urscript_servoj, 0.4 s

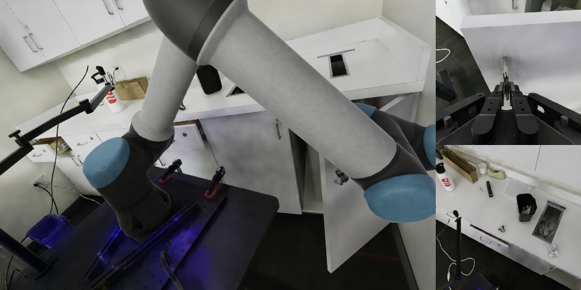R joints -256 -43 95 -109 -58 -141, 381 -441 -129, 40 58 -71, 82 -57 0, 8. Camera -154 -511 371, 62 60 -51, 52 -80 -30
servoj([-4.4733, -0.7500, 1.6631, -1.9020, -1.0149, -2.4607])
rq_move(231)

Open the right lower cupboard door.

servoj([-4.4823, -0.7196, 1.5926, -1.8353, -1.0449, -2.5125])
rq_move(255)
